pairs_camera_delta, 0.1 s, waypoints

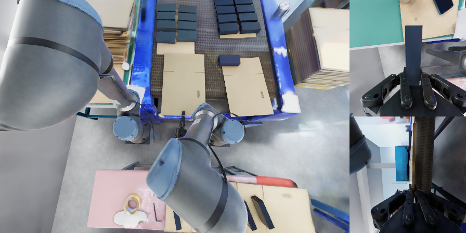R 61 -25 786, 14 -97 19, 0 19 98, 6. L -691 -35 568, 0 21 98, 99 12 -2, 35. Camera 911, 0 -22 -98

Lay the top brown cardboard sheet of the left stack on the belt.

R: position x=+0 y=+5 z=+14 rotation rx=+0.2 ry=+0.1 rz=+0.0 grip=-6 | L: rotation rx=+0.0 ry=+0.1 rz=+0.8 grip=-35
